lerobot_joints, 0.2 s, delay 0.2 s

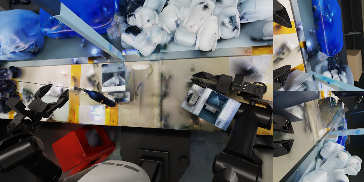R joints -20 -26 -6 -36 -5 -30 88, 431 -278 32, 32 89 -34, 93 -35 -6, 15. L joints 19 10 29 -154 -13 74 -54, 378 341 220, 79 -20 -58, -26 -97 -1, 92. Camera 309 -210 849, 7 27 -96, 2 -96 -27
{"right_j1.pos": -20.1, "right_j2.pos": -25.6, "right_j3.pos": -6.2, "right_j4.pos": -35.9, "right_j5.pos": -5.2, "right_j6.pos": -29.7, "right_j7.pos": 88.1, "right_grip.pos": 16, "left_j1.pos": 19.3, "left_j2.pos": 10.3, "left_j3.pos": 29.0, "left_j4.pos": -153.9, "left_j5.pos": -13.2, "left_j6.pos": 74.0, "left_j7.pos": -54.1, "left_grip.pos": 100}

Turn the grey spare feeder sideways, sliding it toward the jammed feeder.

{"right_j1.pos": -20.7, "right_j2.pos": -25.0, "right_j3.pos": -4.6, "right_j4.pos": -34.6, "right_j5.pos": -4.4, "right_j6.pos": -30.7, "right_j7.pos": 89.9, "right_grip.pos": 19, "left_j1.pos": 19.3, "left_j2.pos": 10.3, "left_j3.pos": 29.0, "left_j4.pos": -153.9, "left_j5.pos": -13.2, "left_j6.pos": 74.0, "left_j7.pos": -54.1, "left_grip.pos": 100}
